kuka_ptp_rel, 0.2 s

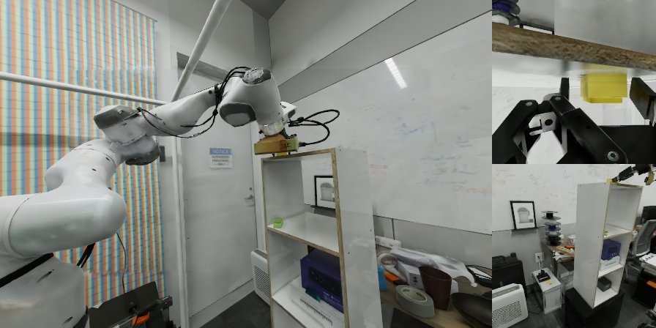R joints -105 -55 63 -123 108 93 -90, 644 -31 310, 74 45 -50, -52 85 0, 62. Camera 152 -453 253, 58 81 4, 81 -58 -6

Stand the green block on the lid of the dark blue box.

PTP_REL {A1 0.92, A2 0.13, A3 -4.56, A4 -3.50, A5 -3.11, A6 -3.55, A7 -2.10}
GRIP(87.9)
